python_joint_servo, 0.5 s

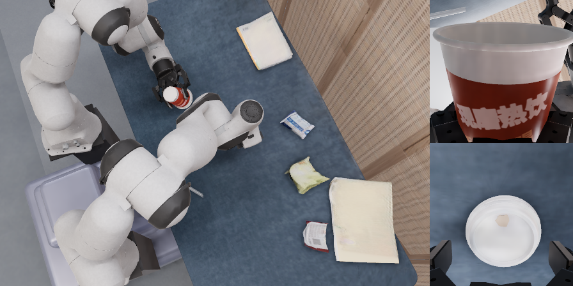R joints 14 30 12 -118 11 151 56, 538 40 45, -2 21 -98, -100 -7 0, 85. L joints 6 29 22 -140 -71 74 -32, 367 177 142, 6 -100 3, 93 7 37, 56. Camera 297 -395 1414, 10 28 -95, 94 -34 0
right.servo_j([0.242, 0.522, 0.210, -2.056, 0.194, 2.634, 0.977])
right.gripper.move(0.085)
left.servo_j([0.099, 0.512, 0.382, -2.439, -1.238, 1.286, -0.555])
left.gripper.move(0.056)

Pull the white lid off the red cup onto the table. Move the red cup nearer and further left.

right.servo_j([0.240, 0.492, 0.211, -2.065, 0.198, 2.612, 0.980])
left.servo_j([0.082, 0.510, 0.396, -2.442, -1.245, 1.283, -0.900])
